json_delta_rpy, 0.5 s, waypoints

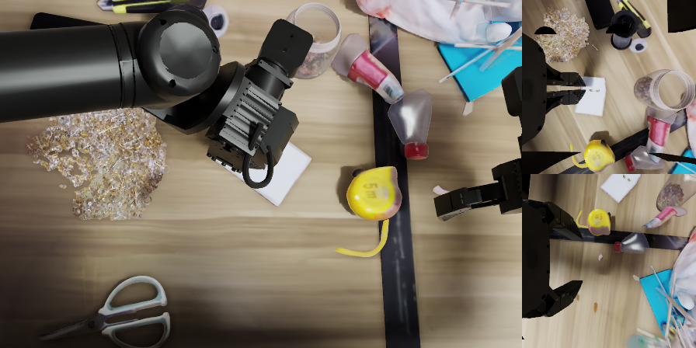R 292 -420 71, -2 1 -100, 9 -100 -1, 100. L 375 -107 47, 5 -2 -100, -49 -87 -1, 8. Camera 155 -5 861, 23 -15 -96, -3 -99 14

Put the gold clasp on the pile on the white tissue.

{"right": {"position": {"x": -0.2, "y": -0.1, "z": -0.2}, "rotation": {"roll": 0.0, "pitch": 0.0, "yaw": 0.1}}, "left": {"position": {"x": -1.4, "y": -6.0, "z": -16.1}, "rotation": {"roll": -0.4, "pitch": -0.2, "yaw": 0.1}, "grip": 0.04}}
